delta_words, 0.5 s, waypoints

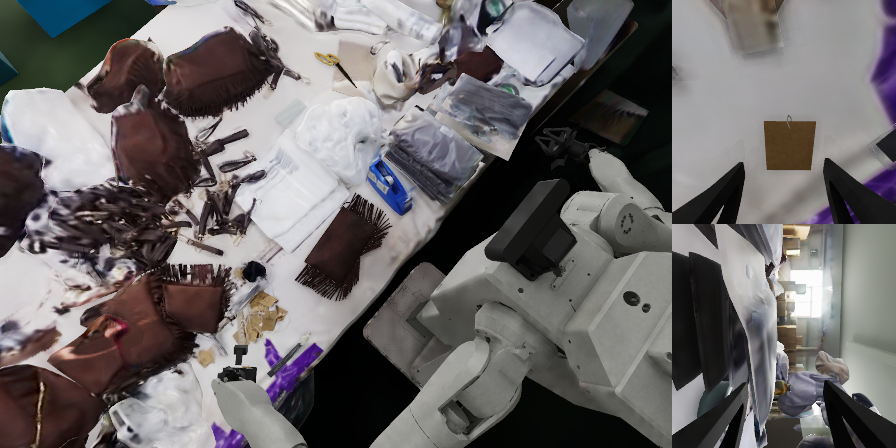R 753 1245 710, -88 0 47, 0 -100 1, 59. L -322 1391 -130, 0 100 0, 100 0 -3, 59. Camera 1421, -1 96 29, 100 1 0

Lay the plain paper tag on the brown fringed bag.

R right 0 open 2 L right 3 down 23 near 1 tipaway 0 open 1
